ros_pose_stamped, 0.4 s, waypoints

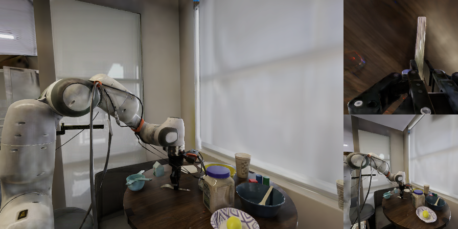R 532 162 13, 0 0 -100, -66 -75 0, 15. Camera 165 -555 427, 44 90 -7, 90 -44 -2
pose: {position: {x: 0.5316, y: 0.1623, z: 0.0131}, orientation: {x: 0.935, y: -0.355, z: 0.000, w: 0.000}}
gripper: {position: 0.0152}

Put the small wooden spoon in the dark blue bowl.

pose: {position: {x: 0.5606, y: 0.1534, z: 0.0700}, orientation: {x: 0.874, y: -0.485, z: 0.003, w: -0.012}}
gripper: {position: 0.0000}
